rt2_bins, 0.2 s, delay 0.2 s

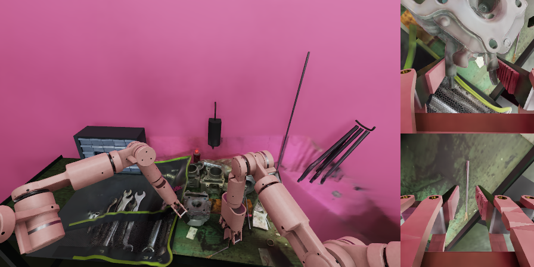R 446 -101 52, 0 1 -100, -89 -45 0, 26. L 531 68 67, -4 -40 -92, -77 -57 28, 64. Base. Camera 53 -1 712, 86 0 -50, 0 -100 0

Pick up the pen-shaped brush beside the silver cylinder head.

0 128 129 124 128 128 128 175 129 126 127 128 127 127 185 128 128 128
